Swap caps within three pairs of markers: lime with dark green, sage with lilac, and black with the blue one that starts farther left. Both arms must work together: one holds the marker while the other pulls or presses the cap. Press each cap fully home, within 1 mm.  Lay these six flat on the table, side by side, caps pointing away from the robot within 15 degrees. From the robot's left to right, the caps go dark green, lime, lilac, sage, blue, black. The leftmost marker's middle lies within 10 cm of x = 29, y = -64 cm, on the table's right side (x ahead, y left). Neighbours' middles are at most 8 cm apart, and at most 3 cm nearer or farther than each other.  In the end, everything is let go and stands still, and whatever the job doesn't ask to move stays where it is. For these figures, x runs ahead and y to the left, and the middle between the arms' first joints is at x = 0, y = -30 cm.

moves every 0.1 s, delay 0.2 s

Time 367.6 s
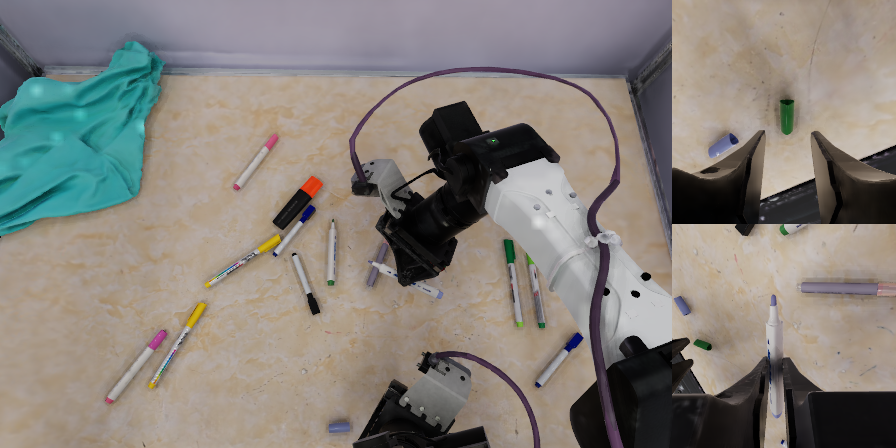C570 R522665290446582482539543582012 L521680239519591536586502449034

L497517500
L496516500
L497516500
L496516500
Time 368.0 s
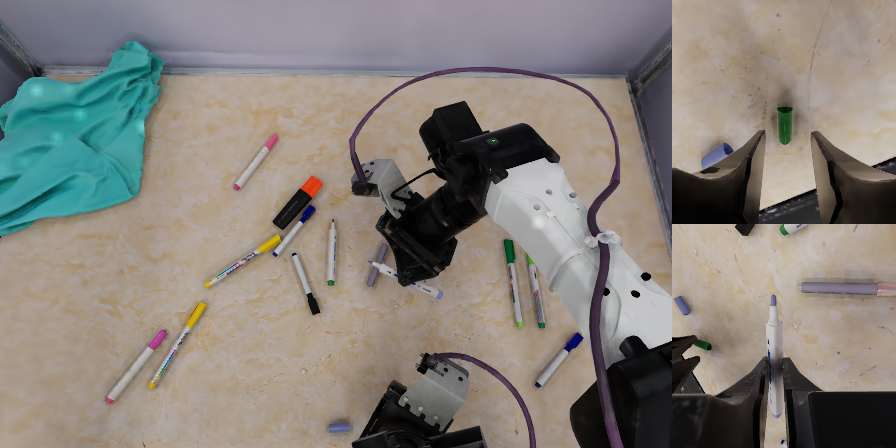C570 R522665290446582482539543582012 L521683239520591536586501449034

L495514500
L495512500
L495510500
L495508500
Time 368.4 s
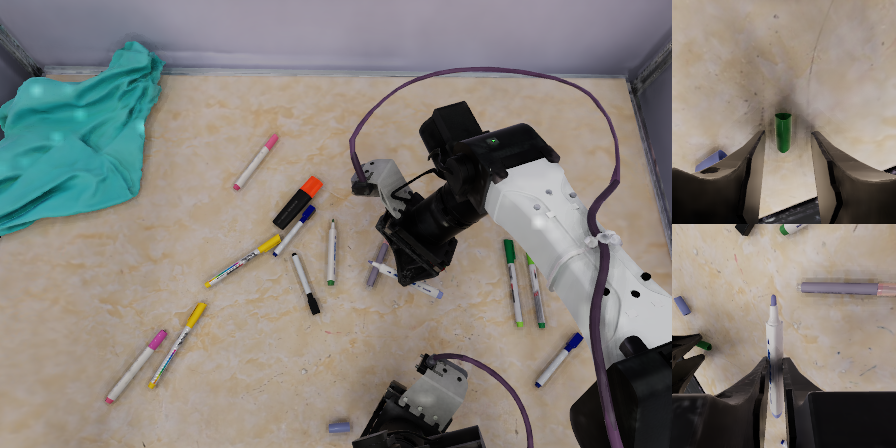C570 R522665290446582482539543582012 L521686239520591536586501449034

L495509500
L494509500
L495507500
L496506499
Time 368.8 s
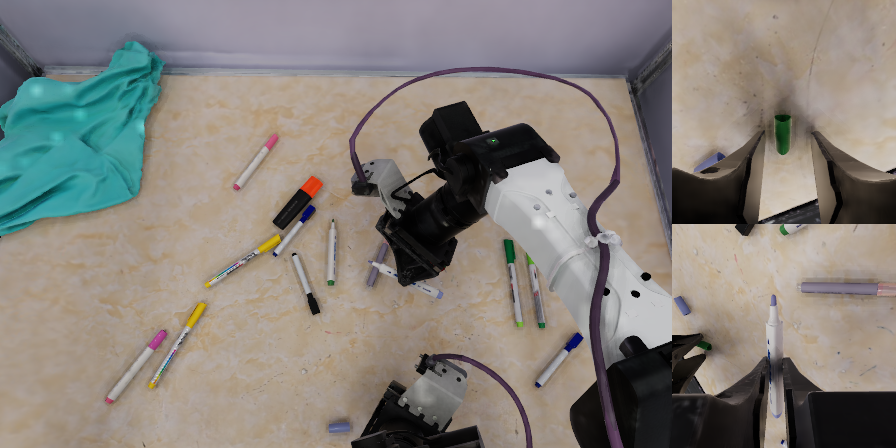C570 R522665290446582482539543582012 L521686239521591536586501449034

L495506498
L495506498
L495506498
L495506499
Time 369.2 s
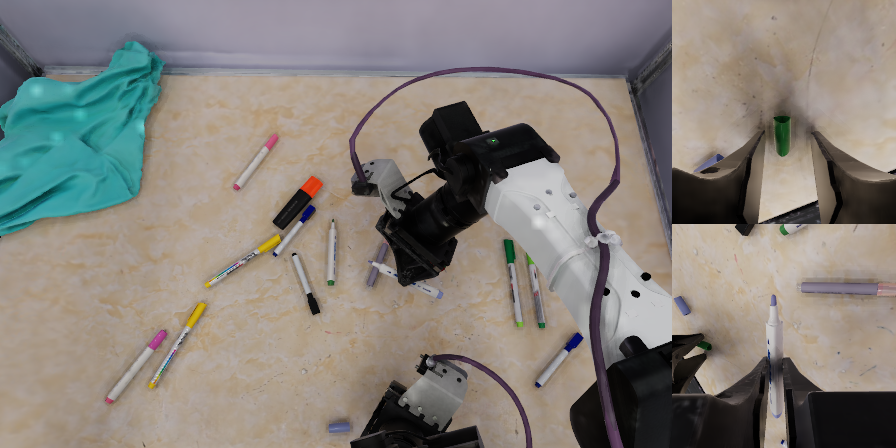C570 R522665290446582482539543582012 L522686239521591536586500448034

L494506498
L494506498
L495506498
L495506498
L494506498
R498501495 L495505498499501502465
R496503490 L495505498499501502465
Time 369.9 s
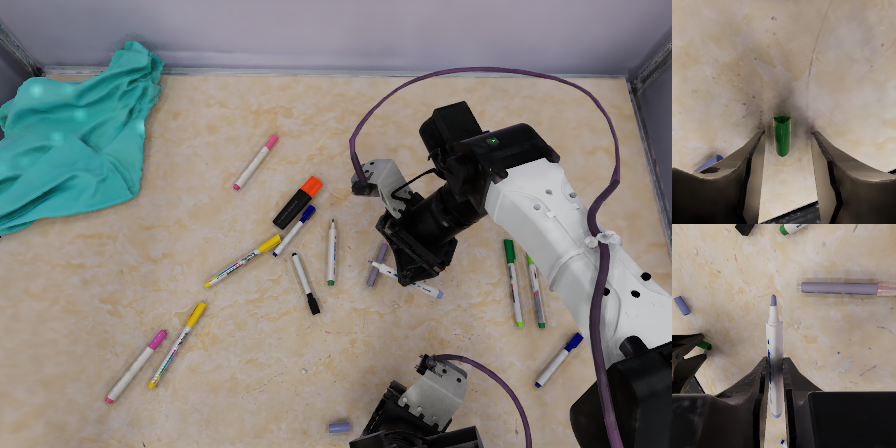C570 R522665290446582482539543582012 L522686239522591536586500448034

R491506477 L493505498499501503478
R488509465 L492505498499501504490
R482508458 L492505498499501503490
R478505460504500501490 L492504498499501503490
